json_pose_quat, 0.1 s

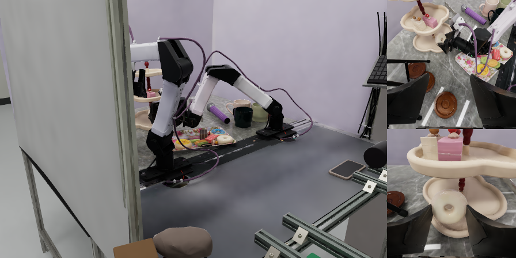R 408 84 78, 100 -3 6, -3 -100 1, 66. L 250 270 247, 45 -83 -34, -88 -47 0, 85. Camera -881 879 583, 73 -58 -36, -62 -78 0
{"right": {"position": [0.408, 0.084, 0.078], "rotation": [0.017, 0.686, -0.007, 0.727], "gripper": 0.066}, "left": {"position": [0.250, 0.270, 0.247], "rotation": [0.293, 0.702, -0.421, 0.494], "gripper": 0.085}}

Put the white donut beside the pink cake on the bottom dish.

{"right": {"position": [0.444, 0.092, 0.071], "rotation": [-0.001, 0.682, -0.001, 0.732], "gripper": 0.060}, "left": {"rotation": [0.294, 0.702, -0.420, 0.494], "gripper": 0.086}}
